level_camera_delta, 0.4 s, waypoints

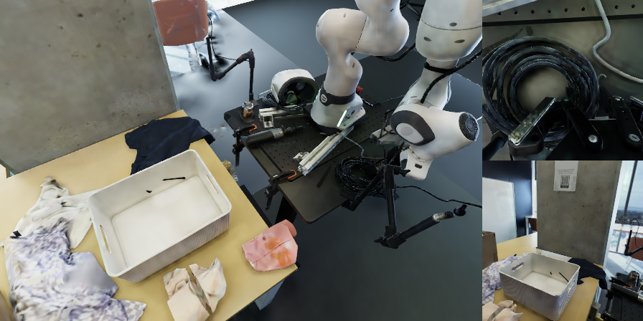R 481 741 519, -17 94 30, 87 0 48, 43. Camera 868, 0 80 60, 100 0 0

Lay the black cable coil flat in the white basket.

R498495500500500501460
